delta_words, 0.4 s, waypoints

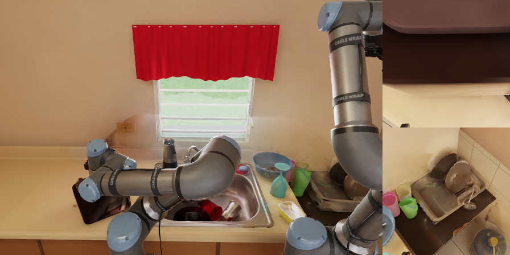R 644 163 917, 38 82 43, 75 0 -66, 87. L -398 732 899, -15 96 24, 84 -1 54, 87. Camera 875, 0 40 92, 100 0 0

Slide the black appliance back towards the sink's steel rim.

R right 0 tipaway 0 open 1 L right 2 down 39 near 1 tipaway 0 open 1
